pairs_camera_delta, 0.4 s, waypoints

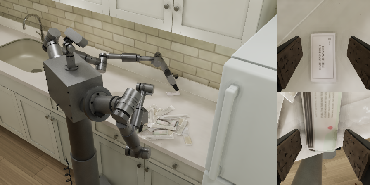R -6 213 1890, -1 82 57, 56 48 -68, 51. L 264 -41 2206, 46 68 57, 17 56 -81, 55. Camera 1275, 0 -83 -56

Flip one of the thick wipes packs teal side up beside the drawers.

R: position x=+0 y=+5 z=+4 rotation rx=-0.1 ry=+0.1 rz=-0.2 grip=-1 | L: position x=-3 y=+5 z=+4 rotation rx=-0.1 ry=-0.3 rz=-0.2 grip=-1
